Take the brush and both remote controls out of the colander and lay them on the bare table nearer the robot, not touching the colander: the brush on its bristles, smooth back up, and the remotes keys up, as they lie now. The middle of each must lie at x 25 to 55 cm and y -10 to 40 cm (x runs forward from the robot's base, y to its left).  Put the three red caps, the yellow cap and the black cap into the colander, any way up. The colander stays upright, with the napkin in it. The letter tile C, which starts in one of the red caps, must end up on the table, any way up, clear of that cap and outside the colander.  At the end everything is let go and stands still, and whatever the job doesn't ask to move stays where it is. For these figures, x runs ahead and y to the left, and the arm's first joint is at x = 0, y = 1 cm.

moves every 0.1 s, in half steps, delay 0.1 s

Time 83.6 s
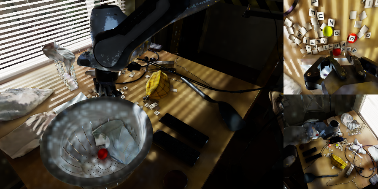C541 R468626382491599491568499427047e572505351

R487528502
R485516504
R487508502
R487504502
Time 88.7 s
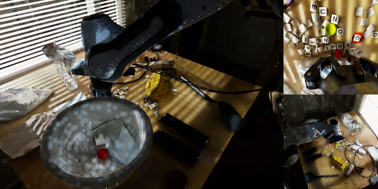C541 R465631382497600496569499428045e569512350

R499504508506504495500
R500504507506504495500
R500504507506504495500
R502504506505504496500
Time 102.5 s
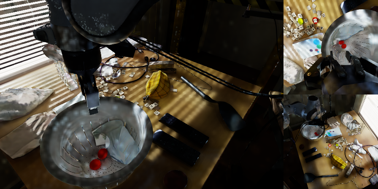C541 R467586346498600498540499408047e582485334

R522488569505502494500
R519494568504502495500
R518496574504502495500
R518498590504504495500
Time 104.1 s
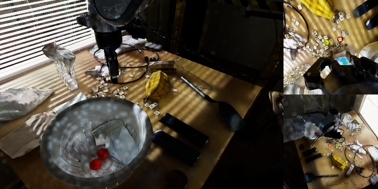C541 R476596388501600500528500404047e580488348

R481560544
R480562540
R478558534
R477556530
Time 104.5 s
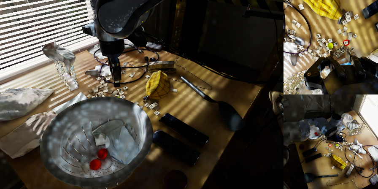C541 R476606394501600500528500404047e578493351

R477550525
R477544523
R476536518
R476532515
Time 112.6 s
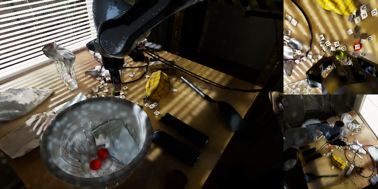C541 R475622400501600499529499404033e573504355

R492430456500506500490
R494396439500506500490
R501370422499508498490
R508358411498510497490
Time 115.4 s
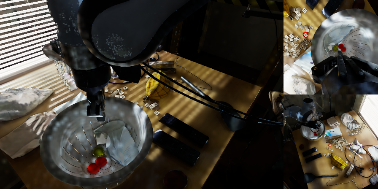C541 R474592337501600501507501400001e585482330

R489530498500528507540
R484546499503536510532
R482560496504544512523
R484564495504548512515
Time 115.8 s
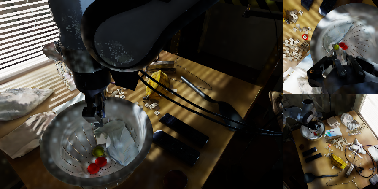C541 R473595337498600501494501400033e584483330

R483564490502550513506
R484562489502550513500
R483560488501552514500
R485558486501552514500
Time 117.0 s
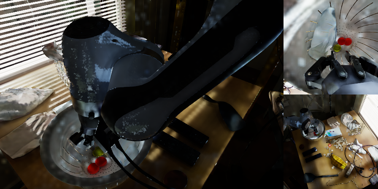C541 R469614334488599511437501422043e579492320

R488526497499510506500
R487528500498510504500
R487524500500508503500
R489518498500506503500
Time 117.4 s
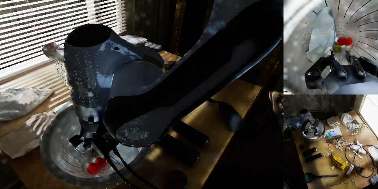C541 R468616334487598512434501425043e579493319

R488512497
R486510495
R486508495
R488508497
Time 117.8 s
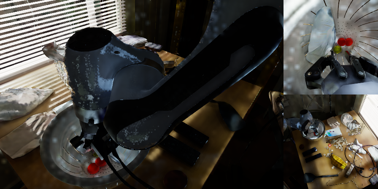C541 R468617334487598513432501426043e578494318

R489508498
R492506499
R494504499
hold
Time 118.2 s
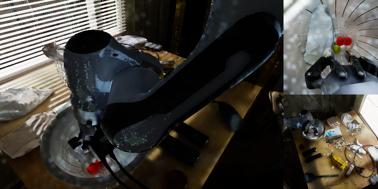C541 R467618334486598512432500427043e578495318

hold
hold
hold
hold
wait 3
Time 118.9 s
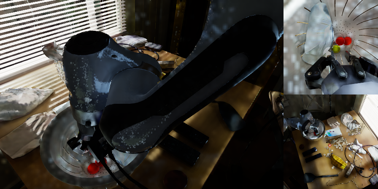C541 R466618334486598513432500427043e577496318

hold
hold
R505512504
R508524507
R507536510
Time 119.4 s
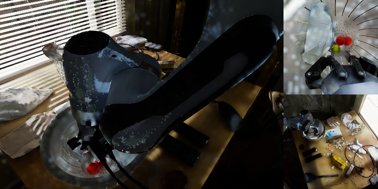C541 R466619334486598512432500427043e577496317

R508544511
R506546511
R503542510
R502534506
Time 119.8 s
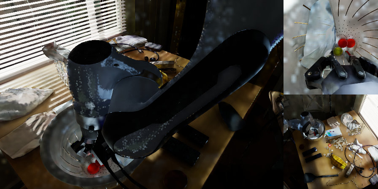C541 R467624335487598513432501427043e576498317

R500526503
R497518500
R500516500
R500514500
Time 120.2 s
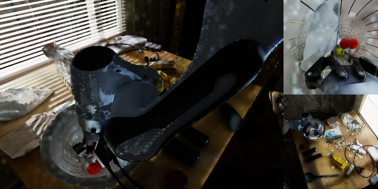C541 R467626336486598514432501427043e575499317

R500514500
R500514500497500500460
R500514500497500500460
R500514500497500500460
R497508500498500501468
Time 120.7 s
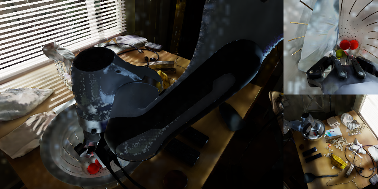C541 R468627336487598513432500427026e575500318

R494500499500500500478
R496500498500500500487
R499500498500500500494
R499500498500500500494
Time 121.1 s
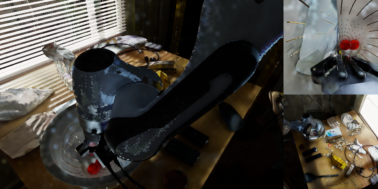C541 R468627336486598512432499427006e575500318

R498500501500500500494
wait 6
R502486499
R503472498
R505456496
R508442497
R510446497
R516456501
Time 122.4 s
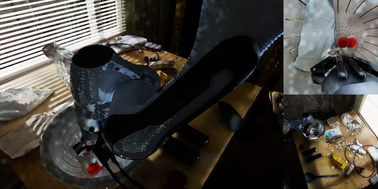C541 R465624335484598511432497427006e575499319

R521470501
R522480503504500495494
R525484503504500495494
R525484503504500495494
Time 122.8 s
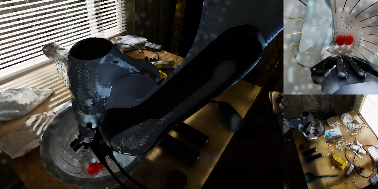C541 R465622335484598511432497427006e576498319

R521482501
R519484498
R513490498
R509496498
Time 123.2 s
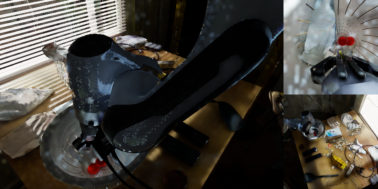C541 R467620335486598512433500426006e577496318

hold
R498504501
R496504501
R493502500
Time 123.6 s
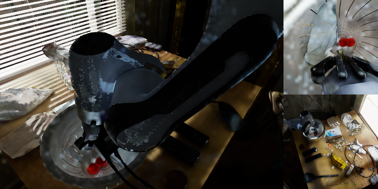C541 R469620335487598512432500426006e578495318

R493502500
R493502500
R493502500
R493502500
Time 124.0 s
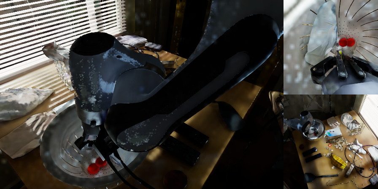C541 R469620335487598512432500427006e578495318

R493502500
R493502500
R496502495499494498493
R499502488498488497494
R506502478494476492493
R512502466492466486494
R519498458488456481493
R520494457487452480494
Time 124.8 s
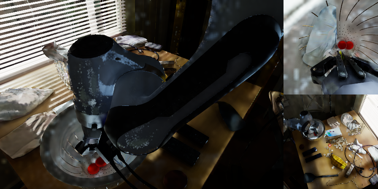C541 R470621332489599511439502421006e578495319

R521490459484450479493
R523490460484450479493
R520492467486454481494
R517496472488458484494
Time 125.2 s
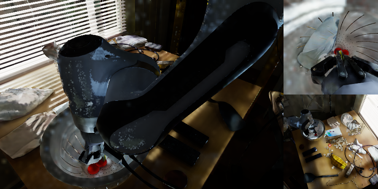C541 R473621326498600504460502408006e577495322

R513502478489468488494
R508508481491478492494
R508512484494484495494
R503512488495488496494
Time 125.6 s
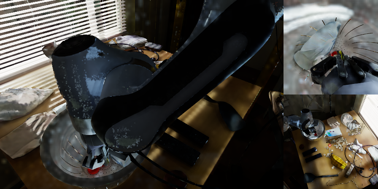C541 R475621323502600501470501405006e576495323

R503516490495490496493
R501520494495492496493
R500522497495492496494
R498518497496494498493
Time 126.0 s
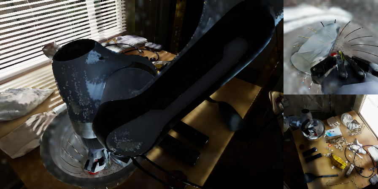C541 R476623322502600501471501404006e576496323

R495514496494494499494
R492508496494494499540
R492506496496494501540
R490504497496494501540
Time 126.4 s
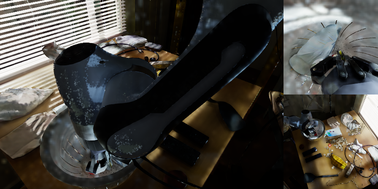C541 R476624322503600501472502404012e576496323

R492506496496494501531
R492506496496496501522
R494504499497496500513
R496504498497498500505
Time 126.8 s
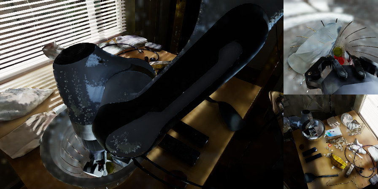C541 R475625322503600500474500404045e575497324

hold
hold
R502498496
R503498498
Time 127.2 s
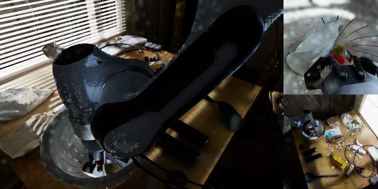C541 R475625322503600499475500403047e575498324

hold
hold
hold
hold
hold
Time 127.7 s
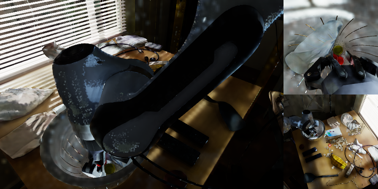C541 R475625322503600499474499403047e575497324

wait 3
R501474502
R501452502
R501420502
R502394503
R510378517502500503500
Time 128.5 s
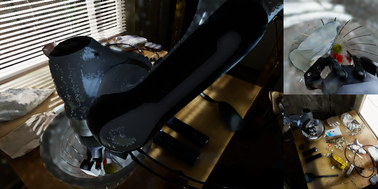C541 R474620321503600498474499403047e576495325

R517374530505498506500
R531374554506496511500
R546376573508494514500
R557384595508494517500
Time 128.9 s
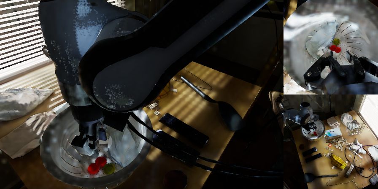C541 R473602325499600497474497403047e582486327

R562394608509494518500
R559420608507494520500
R556444603507494522500
R551462597507494522500
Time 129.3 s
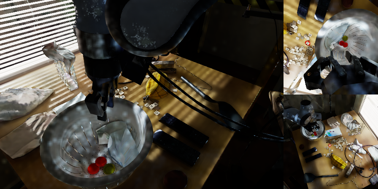C541 R478587341492600500477498403047e592475332

R540480565508494517500
R537488565506494515500
R532490569506494518500
R531490584507494520500
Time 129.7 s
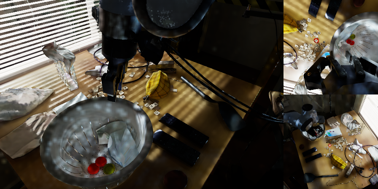C541 R482583353484599501478497402047e599469336

R528490567505496516500
R528498567505496516500
R525506566504494519500
R524516575504494522500
